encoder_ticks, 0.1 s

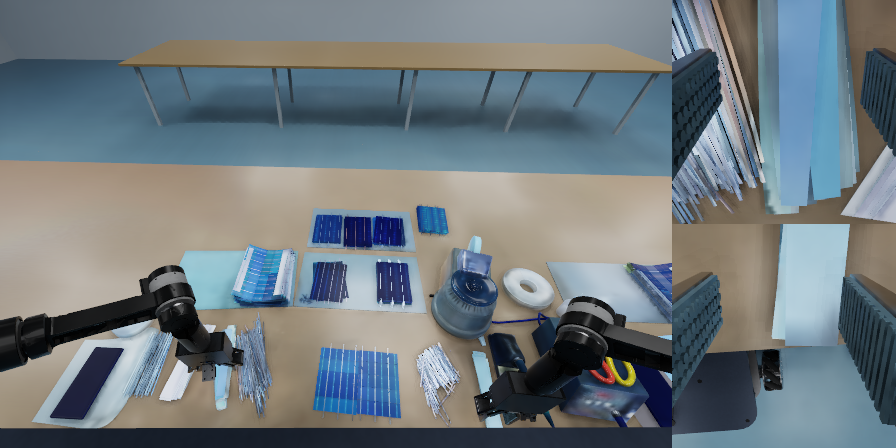R joints -38 13 -116 63 62 53, 301 -368 57, 0 -1 -100, -11 -99 1, 49. L joints 31 43 -98 126 -71 -67, 414 298 49, 15 10 -98, -16 98 7, 58. Torso joints 351. Base. Camera 107 -2 839, 74 0 -68, 0 -100 0
1613,2201,723,2762,2751,2656,49,2399,2535,933,3481,1241,1281,58,351,0,0,2048

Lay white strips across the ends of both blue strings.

1612,2197,721,2762,2749,2653,50,2399,2531,932,3480,1242,1283,60,351,0,0,2048
